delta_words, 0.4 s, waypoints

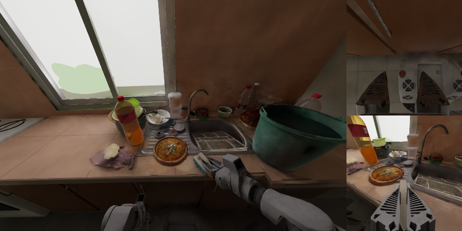R 157 497 305, -37 50 78, 90 0 43, 22. L -196 859 153, 0 98 17, 100 0 -2, 119. Base. Camera 556, -2 55 84, 100 3 0

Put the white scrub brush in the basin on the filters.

R right 2 up 56 away 17 tipnear 1 close 14 L tipaway 0 B500500500
